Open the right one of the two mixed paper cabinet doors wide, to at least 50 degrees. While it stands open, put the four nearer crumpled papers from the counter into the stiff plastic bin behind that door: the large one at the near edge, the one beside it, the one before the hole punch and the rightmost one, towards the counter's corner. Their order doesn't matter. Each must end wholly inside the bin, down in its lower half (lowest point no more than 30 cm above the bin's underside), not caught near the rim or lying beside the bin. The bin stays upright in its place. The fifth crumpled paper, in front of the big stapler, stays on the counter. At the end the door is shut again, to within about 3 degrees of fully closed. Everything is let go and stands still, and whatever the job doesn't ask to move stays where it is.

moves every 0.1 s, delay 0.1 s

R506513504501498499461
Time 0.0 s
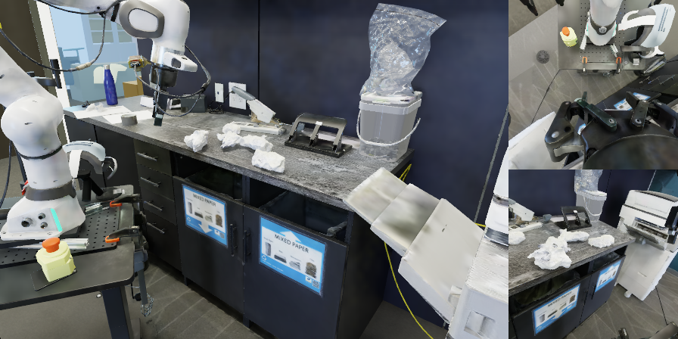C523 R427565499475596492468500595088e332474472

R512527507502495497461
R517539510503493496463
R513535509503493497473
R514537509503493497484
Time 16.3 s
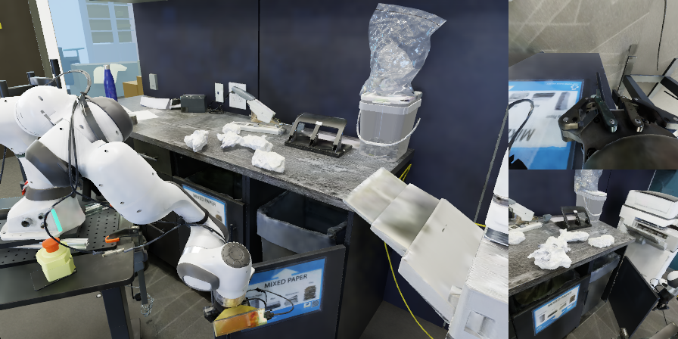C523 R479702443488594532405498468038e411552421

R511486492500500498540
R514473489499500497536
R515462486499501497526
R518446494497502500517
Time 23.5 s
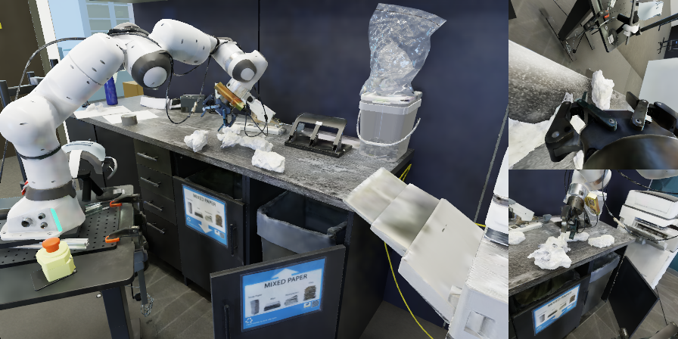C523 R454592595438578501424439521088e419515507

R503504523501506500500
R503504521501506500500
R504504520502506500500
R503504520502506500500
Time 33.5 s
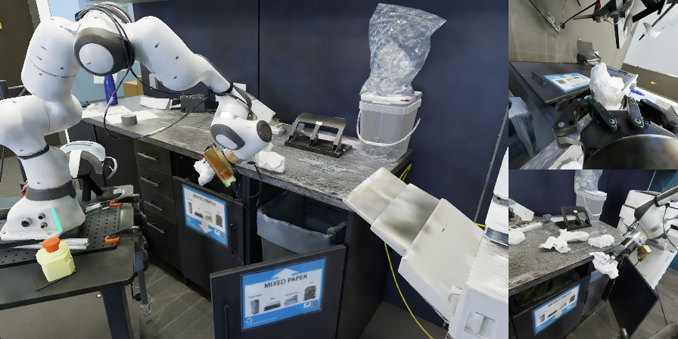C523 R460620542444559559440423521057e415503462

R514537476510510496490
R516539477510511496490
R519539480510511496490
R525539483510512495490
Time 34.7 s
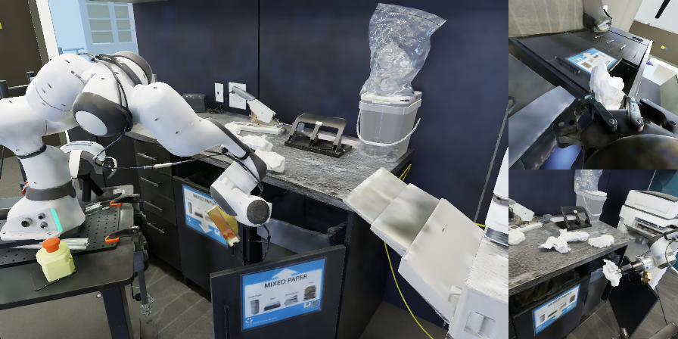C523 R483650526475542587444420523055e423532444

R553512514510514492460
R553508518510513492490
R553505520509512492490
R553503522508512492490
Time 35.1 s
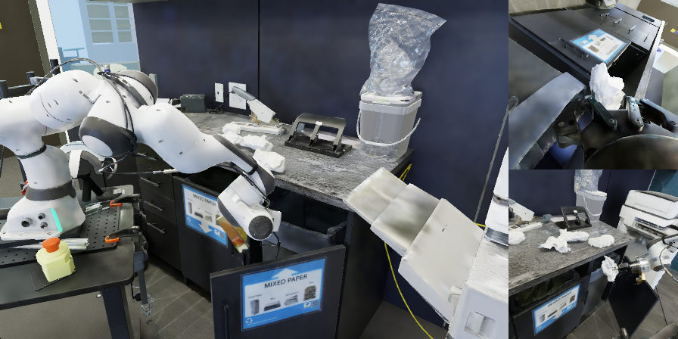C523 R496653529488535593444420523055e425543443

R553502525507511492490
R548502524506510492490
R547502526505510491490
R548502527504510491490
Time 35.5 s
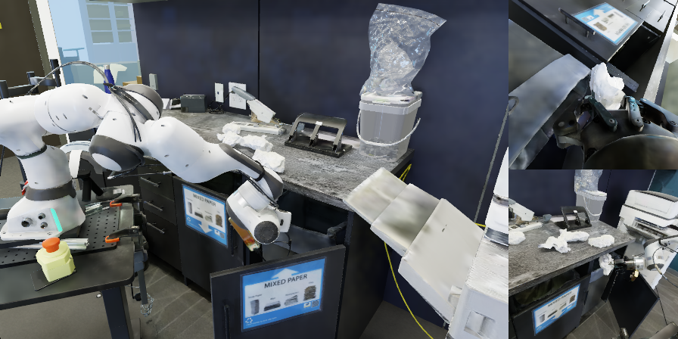C523 R510653535499529596443421523055e427552446

R536502520503508493490
R534503519502508493490
R532503517502507493490
R532503516501507493490
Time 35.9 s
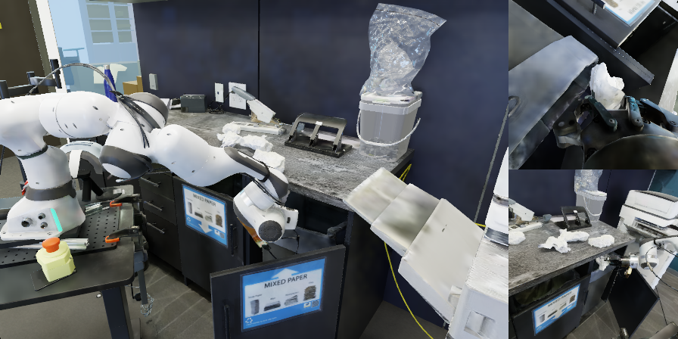C523 R519653542507525596441423525055e429558451

R529503516501507493490e505514520
R526504514500506494490e505511520
R522505512500505494490
R517506509498504495490
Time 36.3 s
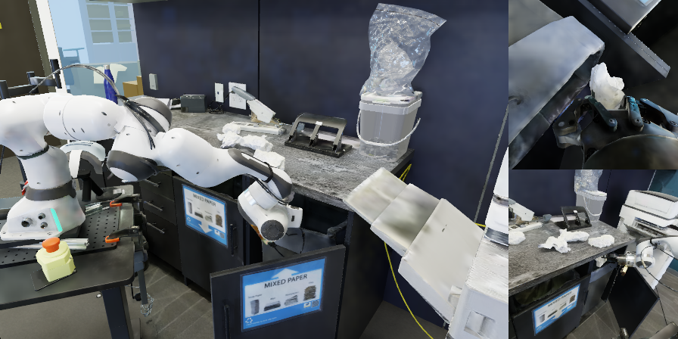C523 R527653547513523597439425526055e430562455

R515507506498504496490
R513507504498503496490
R512506504499503496490
R512506504499503496490e503503513
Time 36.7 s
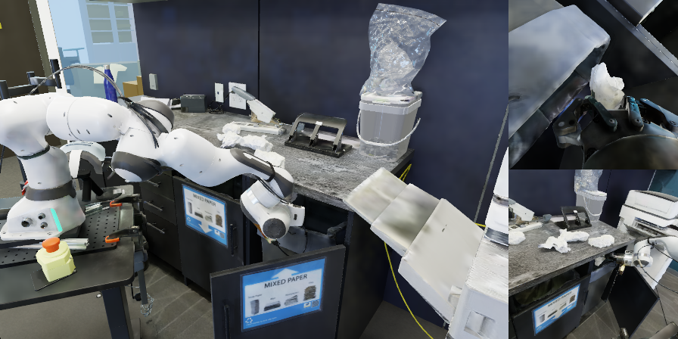C523 R530653549515523596438426527055e431564459

R511505504499503496490e503501513
R508505503498502497490
R504503502498501497490
R501502500498500497490
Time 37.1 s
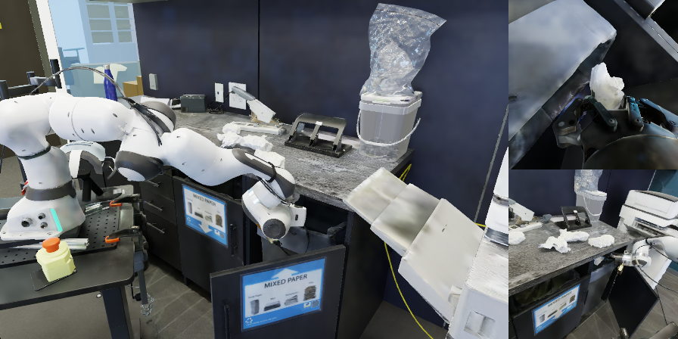C523 R533654551518522596438427529055e432565462

R500502498
R500502497
R499502497
R499501498
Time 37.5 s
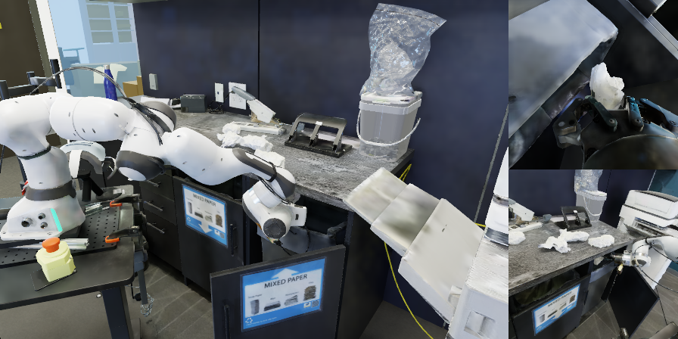C523 R533655551519523596437428529055e432565463

hold
hold
R499500500499500500533
R499500500499500500533
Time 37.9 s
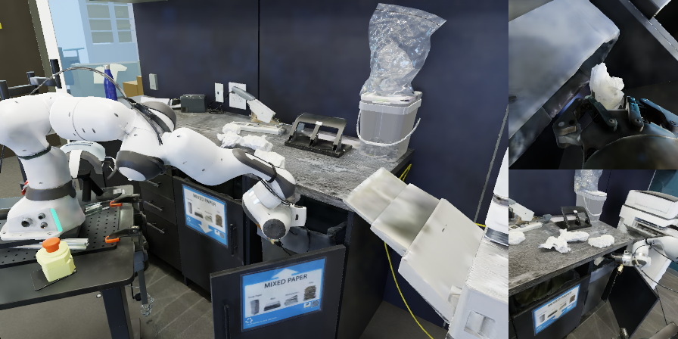C523 R533655550519523596436429530054e432565463

R499500500499500501534
R499500500499500501526
R499500500500500501517
R498500500500500501507
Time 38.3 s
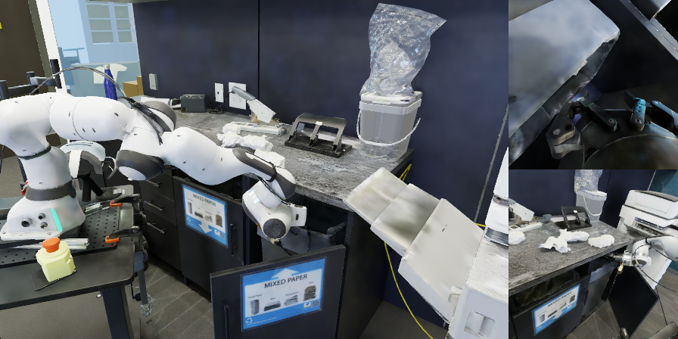C523 R533655550519523595436429530085e432565463

hold
hold
hold
hold
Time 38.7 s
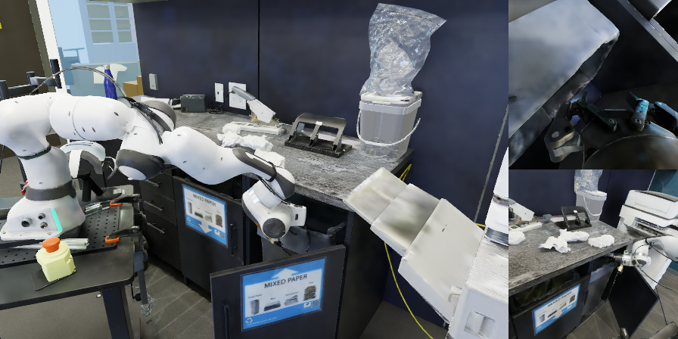C523 R533655550519523595436429530088e432564463

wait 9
R491498490498495496500
R481498478496491492500
R477498474495489490500
R471494467493485488500
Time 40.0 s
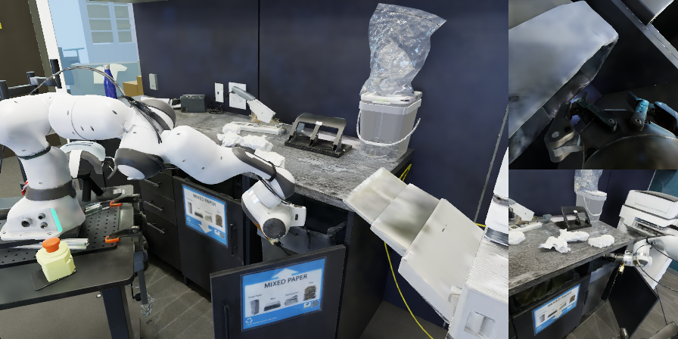C523 R531655548517525595434431530088e432562461

R467490464492482486500
R471490471493484488500
R471483470491482487500
R469479470490480487500
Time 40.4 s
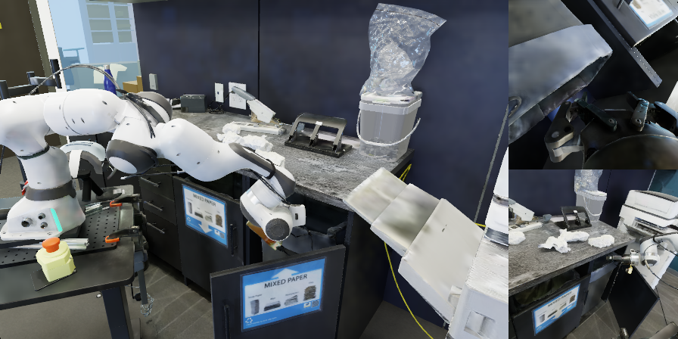C523 R525652536507531595424440525088e430554454

R468472468488477486500
R469467465487476485500
R470463465486476485500
R471462465486476485500
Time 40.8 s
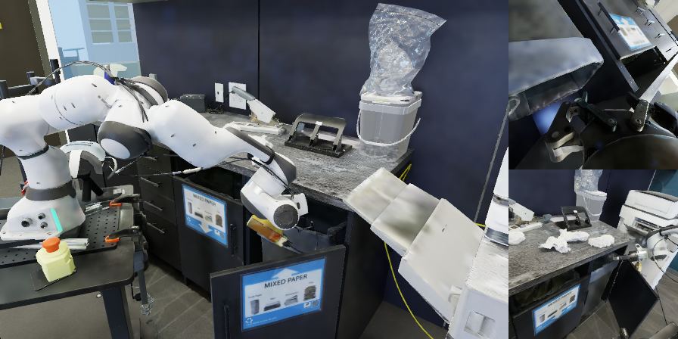C523 R519645527495540592415451517088e429545452

R472461469486476485500
R474461471486475485500
R477460476486475485500
R481459480487475485500
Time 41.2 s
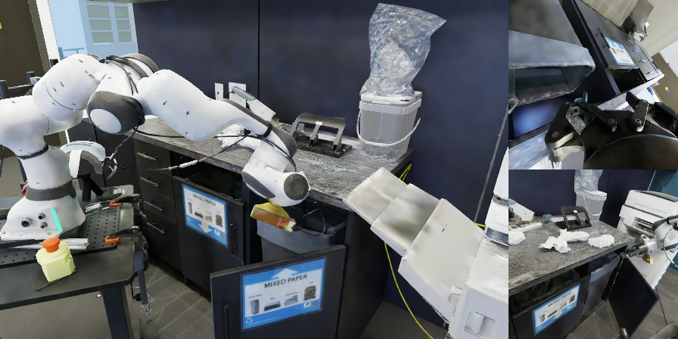C523 R514633517483553583407464505088e426530451

R486460488487475485500
R491461493487475485500e492464524
R497464502486475485500
R502466508486475485500
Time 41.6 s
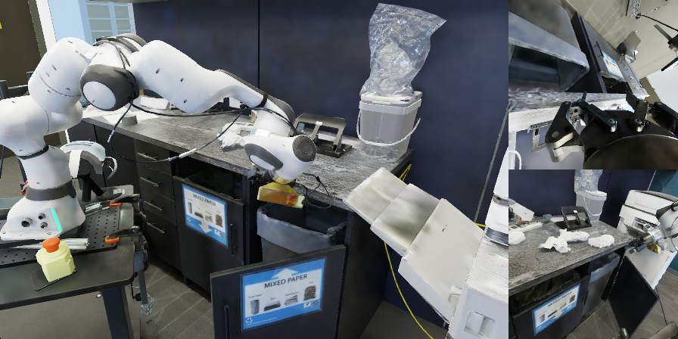C523 R511621513475566571404475489088e423519455

R508468516486475484500
R513470520487475484500
R516473523487475484500
R519475525488475485500
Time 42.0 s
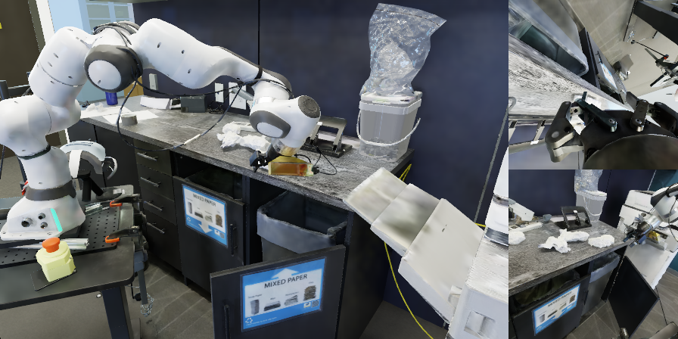C523 R513610517472579555405486472088e422512464

R520478528488475485500
R522479530488475485500
R521482529489476486500
R519485527490479488500
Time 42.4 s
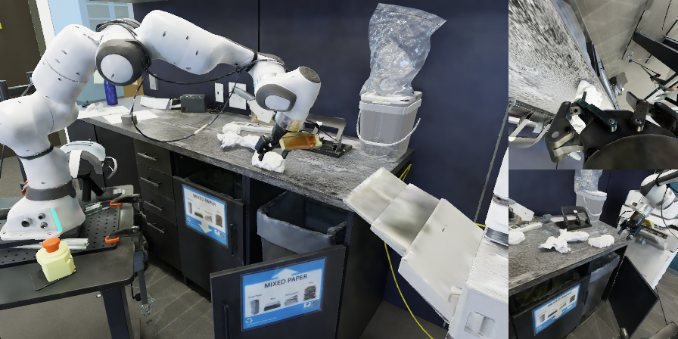C523 R517603526475589539411494455088e422510473

R517488523491482490500
R514494513494486493500
R513497510496488494500
R512498508497489495500
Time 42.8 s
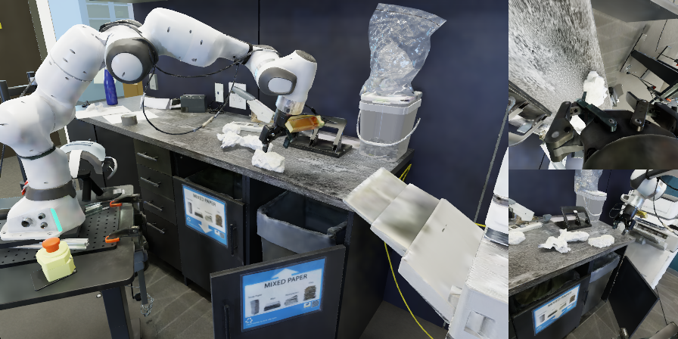C523 R520598534479594527418498443088e422510480

R511499509497489496500
R510499511497490496500
R510500512497490496500
R510501512497491496500
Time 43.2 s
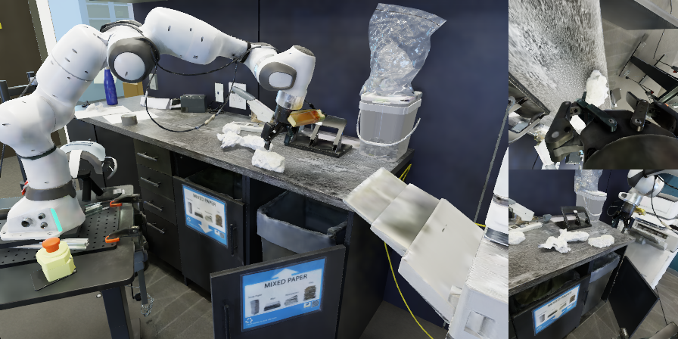C523 R521596536481595523421499439088e422510482

R511501511497491497500
R510502510497491497500
R510503508498492498500
R509505506499494499500
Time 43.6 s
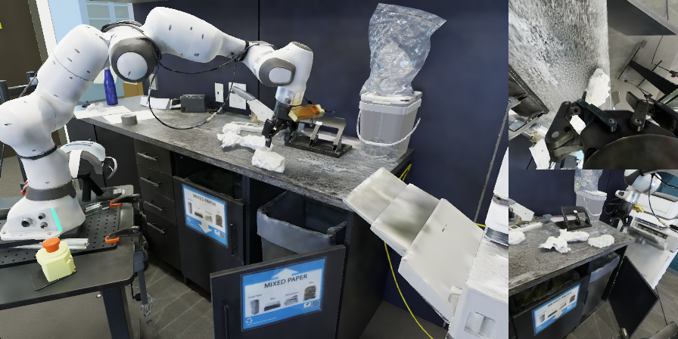C523 R522595538483597519424499435088e422510485

R508506504500495499500
R508507502500495499500
R508506502500495499500
R508506503501495500500
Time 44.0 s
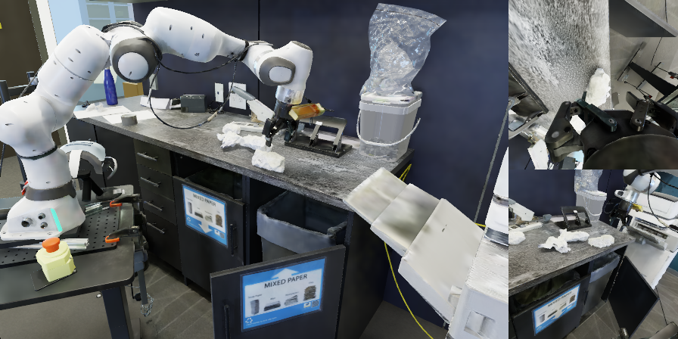C523 R522595538483597518425499434088e422511485

R507504504501496500500
R508501504
R507497503
R505495502
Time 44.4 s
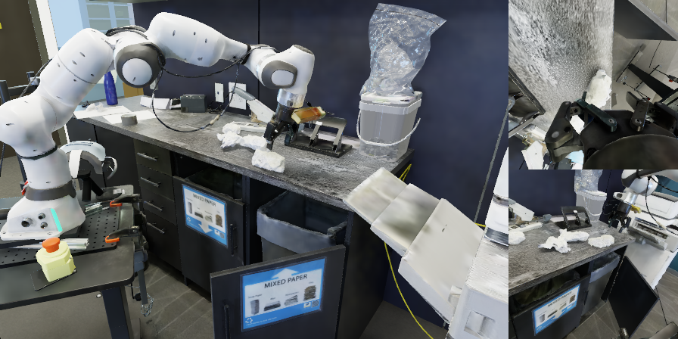C523 R523598539482597518427499431088e424514486

R502494501
R500496500
R499498500
R498500500
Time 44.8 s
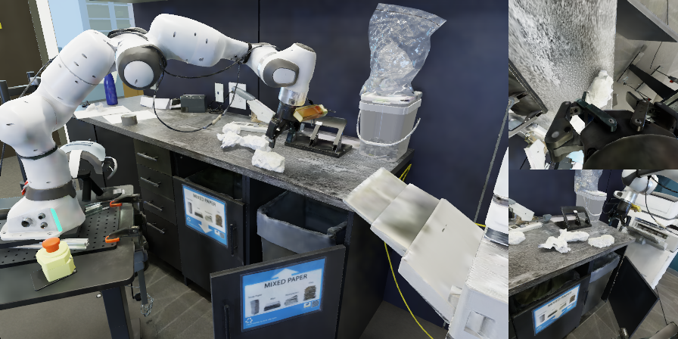C523 R525596539483597518428500431088e425515487

R498501500
R498501500
R498501499
R498501499
R498501499
R498501499
R498501499
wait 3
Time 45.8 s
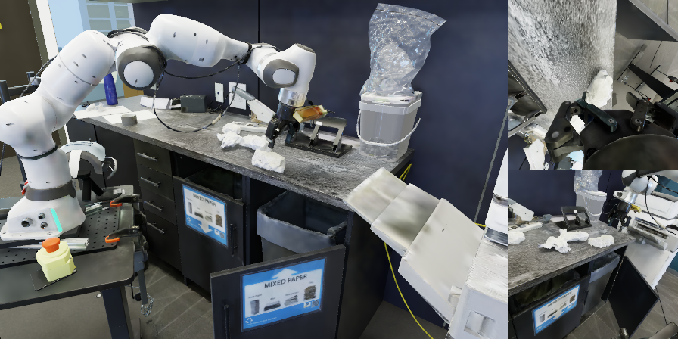C523 R524597539482597518428500431088e425515486

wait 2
R498513503
R496527506
R494537508
R494540508
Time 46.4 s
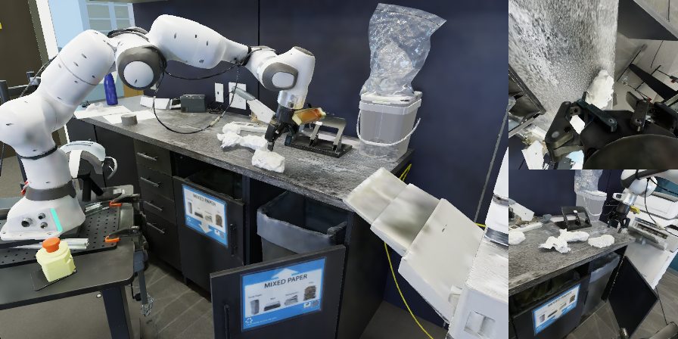C523 R523600540482597518428500431088e425515486

R496536506
R499525504
R501520503
R502517502
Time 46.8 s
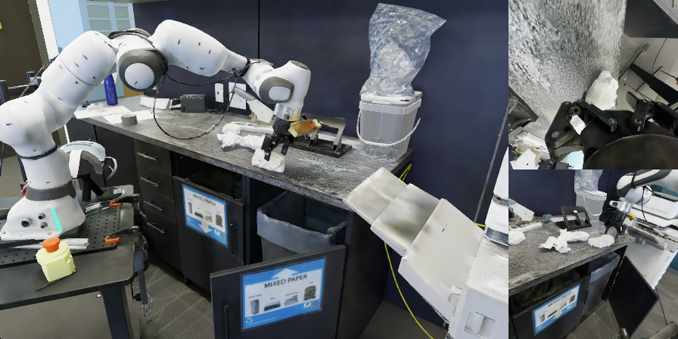C523 R521610542482597518429500430088e425516486

R503516502
R503516502
R503516502
R503515502
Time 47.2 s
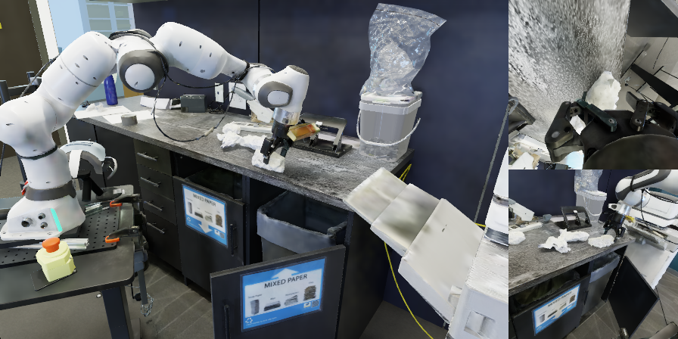C523 R520613543482597518429500430088e425516486

R503515502
R504514502
R504512501
R505509501
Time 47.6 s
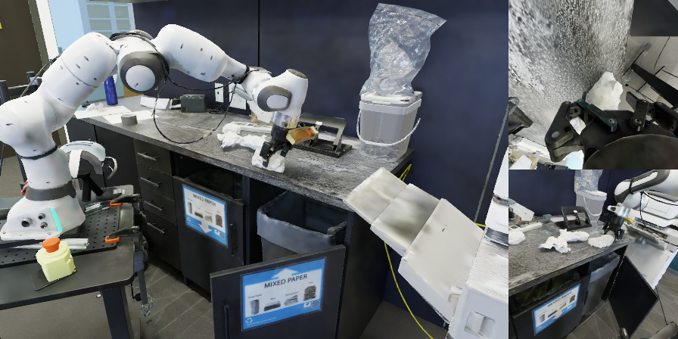C523 R519616544482597518429500430088e426517486

R505507501
R505505500
R505505500
R505505500
R505505500
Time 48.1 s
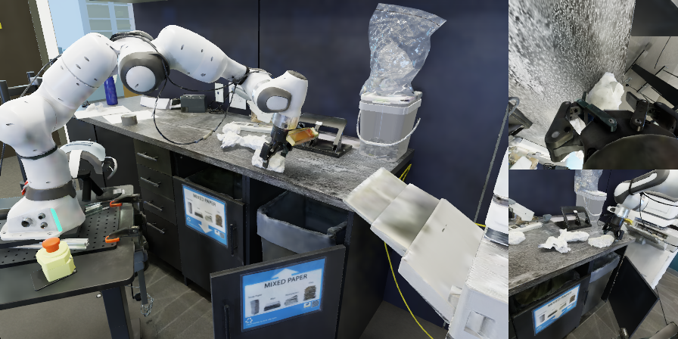C523 R520617544482597519428500430088e426518486

R504504501
R503502501
R503500502
R503499502
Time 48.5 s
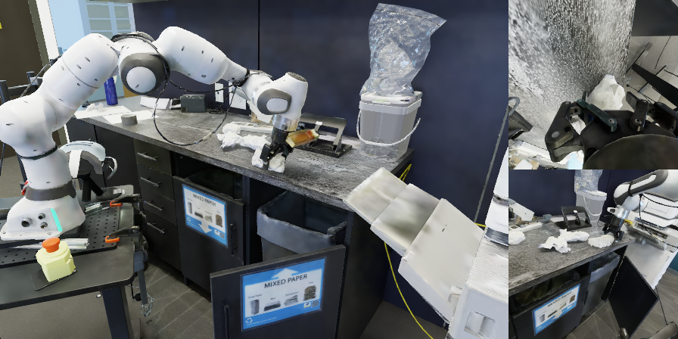C523 R520618543482597518428500431088e426518486

R502498501
hold
hold
hold
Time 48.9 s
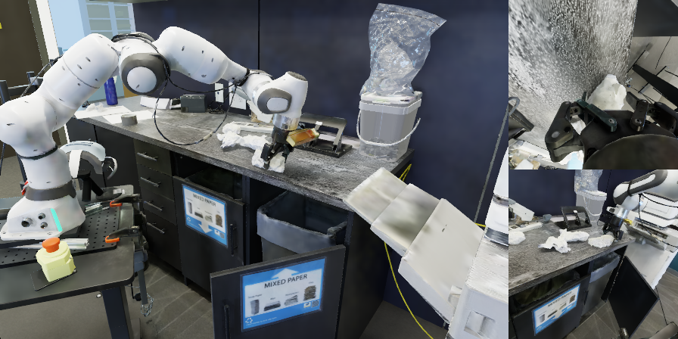C523 R521618544483597518427500431088e426518487

R499500499500500500460
R499500500500500500460
R499499500500500500460
R499499500500500500460
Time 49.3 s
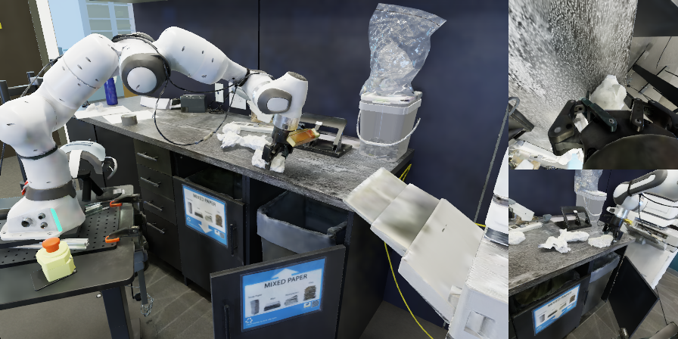C523 R521618544483597518427500431070e426518487

R499498500500500500460
R498499500500500500460
R498490500500500500460
R498481500500500500460
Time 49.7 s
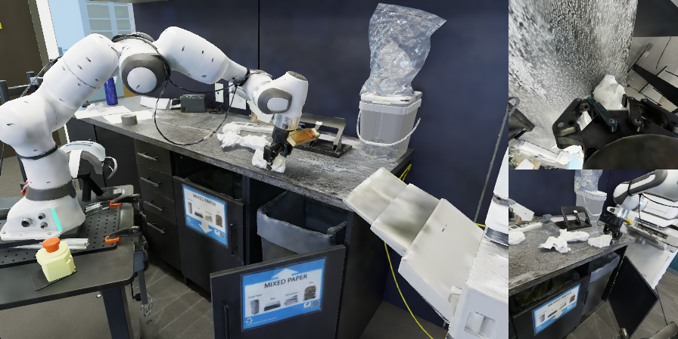C523 R521618544483597518427500431058e426518487

R498469500500500501460
R496458499
R495463500
R494473501
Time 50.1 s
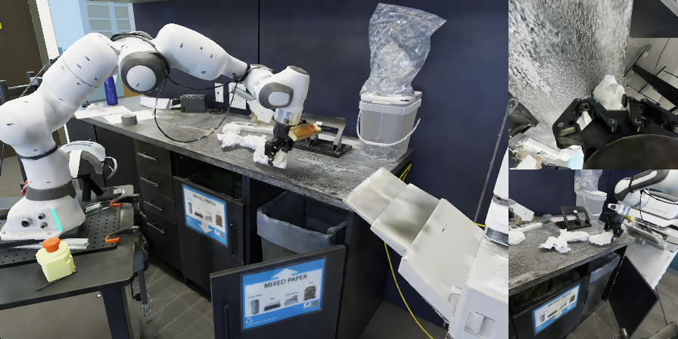C523 R522612543484597518427501431058e426517487

R493485502
R492493502
R492496502
R493496502
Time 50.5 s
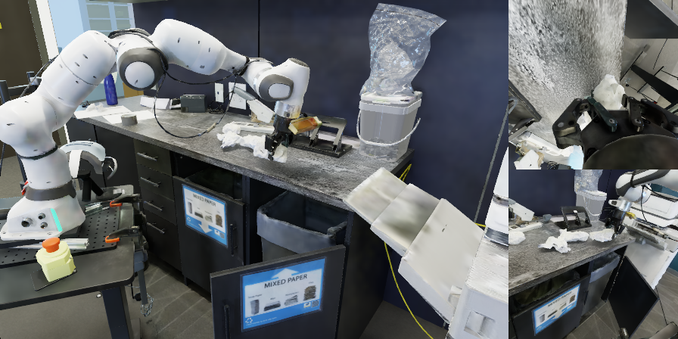C523 R522608543484597517427500431058e425516487

R495496502
R496496500
R497497499
R498498498
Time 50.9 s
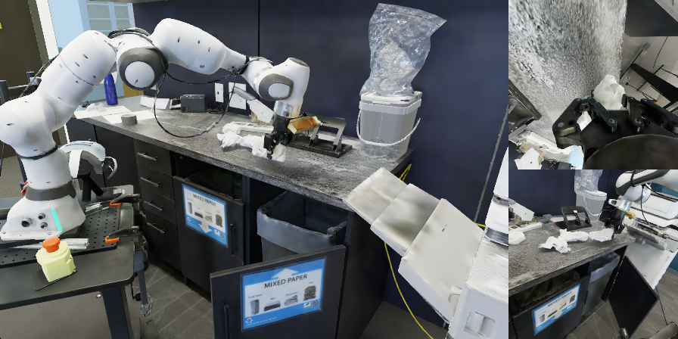C523 R521607544483597518427500431058e425515487

R498499498
R498500499
hold
hold
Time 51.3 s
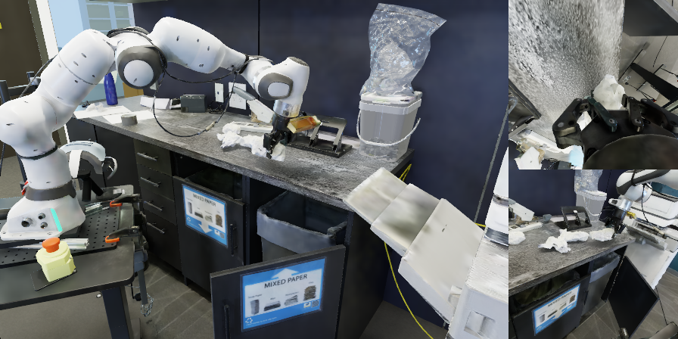C523 R521607544482597518427500431058e424514487

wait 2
R502500500
R502501500
R502501500
R502501500
R494502488502503502490
R485504476504506506490
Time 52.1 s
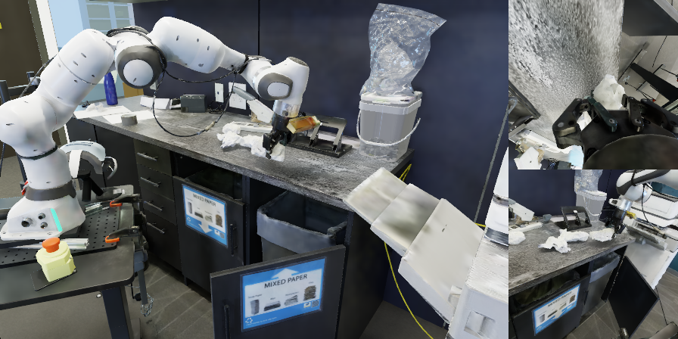C523 R520607543482597518427499431058e424514486

R480505467505508508490
R475506460506510509490
R472507459507510510490
R469507461508510510490
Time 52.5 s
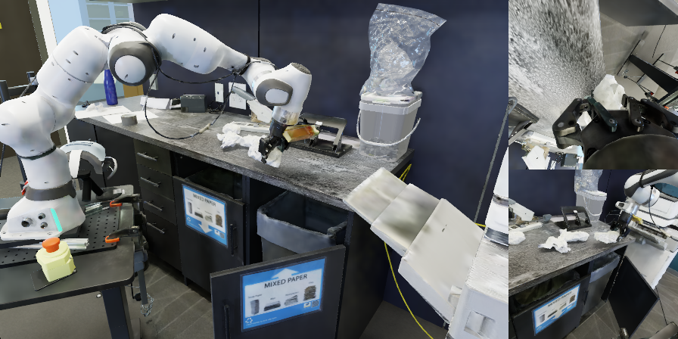C523 R515609534476594525421496439058e423511480

R476505473506506507490
R477508475506506506490
R476511475506507506490
R474513473506508507490
